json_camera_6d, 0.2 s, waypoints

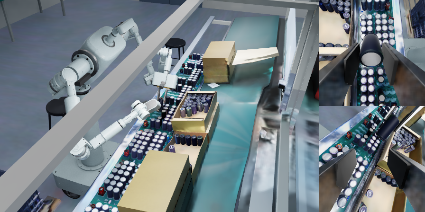R -39 36 1813, 26 14 96, 87 -46 -17, 53. L 10 -34 1921, -19 98 7, -94 -20 29, 35. Camera 1339, 0 -83 -56
{"right": {"position": [-0.039, 0.036, 1.813], "rotation": [-0.420, -0.875, 0.243, 0.870, -0.464, -0.168], "gripper": 0.053}, "left": {"position": [0.010, -0.034, 1.921], "rotation": [-0.298, 0.012, -0.955, -0.936, -0.200, 0.289], "gripper": 0.035}}

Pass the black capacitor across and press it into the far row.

{"right": {"position": [-0.038, 0.039, 1.811], "rotation": [-0.413, -0.876, 0.248, 0.873, -0.459, -0.168], "gripper": 0.054}, "left": {"position": [0.008, -0.032, 1.922], "rotation": [-0.295, 0.003, -0.956, -0.936, -0.204, 0.288], "gripper": 0.024}}
